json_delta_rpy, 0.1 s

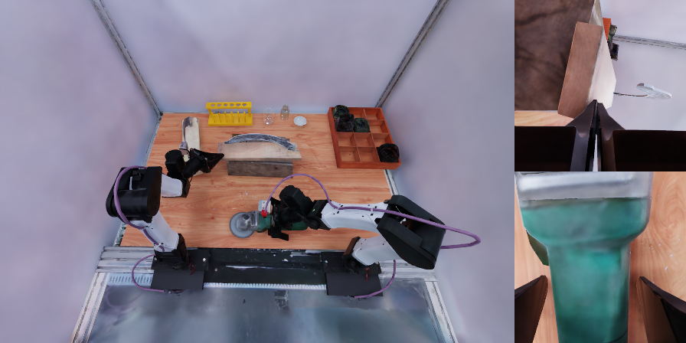R 134 -31 26, 1 71 -71, 100 -3 -2, 87. L 390 189 125, 79 -57 -21, 17 -12 98, 0. Camera -116 13 857, 51 2 -86, 2 -100 -2

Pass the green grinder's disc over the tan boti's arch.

{"right": {"position": {"x": 0.6, "y": -0.2, "z": 0.1}}}
